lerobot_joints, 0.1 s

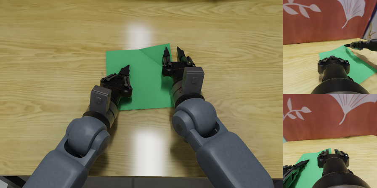R joints -39 72 -8 84 43 -18 30, 680 -82 37, 90 13 -41, 8 -99 -12, 32. L joints 47 -73 2 -87 -25 21 -12, 635 47 7, 87 -29 -40, -31 -95 0, 0. Camera 113 1 927, 43 1 -90, 1 -100 0
{"right_j1.pos": -38.6, "right_j2.pos": 72.4, "right_j3.pos": -7.7, "right_j4.pos": 84.2, "right_j5.pos": 43.3, "right_j6.pos": -18.0, "right_j7.pos": 30.4, "right_grip.pos": 31, "left_j1.pos": 47.4, "left_j2.pos": -73.2, "left_j3.pos": 1.9, "left_j4.pos": -87.0, "left_j5.pos": -25.3, "left_j6.pos": 21.3, "left_j7.pos": -12.4, "left_grip.pos": 0}

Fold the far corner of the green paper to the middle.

{"right_j1.pos": -38.6, "right_j2.pos": 66.2, "right_j3.pos": -8.3, "right_j4.pos": 83.1, "right_j5.pos": 44.4, "right_j6.pos": -16.4, "right_j7.pos": 18.7, "right_grip.pos": 0, "left_j1.pos": 47.3, "left_j2.pos": -73.2, "left_j3.pos": 1.9, "left_j4.pos": -86.9, "left_j5.pos": -25.5, "left_j6.pos": 21.8, "left_j7.pos": -12.3, "left_grip.pos": 0}
